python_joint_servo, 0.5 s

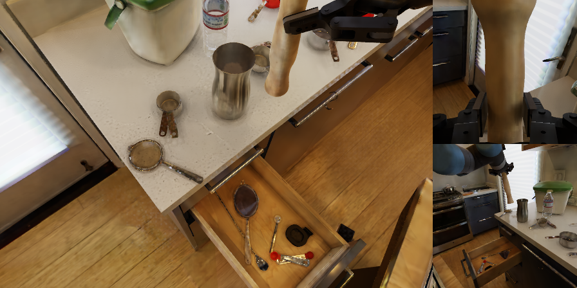R joints -213 -81 110 -136 -23 278, 644 17 344, 59 71 -37, 80 -58 17, 30. Camera 488 268 552, 35 -29 -89, -64 -77 0
arm.servo_j([-3.709, -1.417, 1.914, -2.368, -0.404, 4.855])
arm.gripper.move(0.030)

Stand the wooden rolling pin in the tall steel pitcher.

arm.servo_j([-3.635, -1.213, 1.658, -2.972, -0.506, 5.728])
arm.gripper.move(0.000)
